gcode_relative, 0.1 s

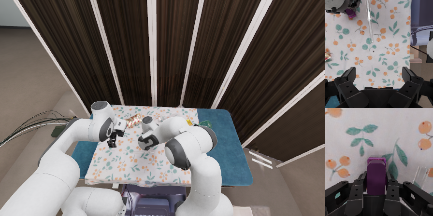R 455 65 26, 0 -1 -100, -96 -28 0, 31. L 329 244 294, -1 -1 -100, -100 1 1, 85. Camera -41 -49 1077, 64 3 -77, 7 -100 3

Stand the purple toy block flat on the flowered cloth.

T1 G91 G1 X1.1 Y0.2 Z2.2 A-0.2 B-0.2 C0.1 S60.3
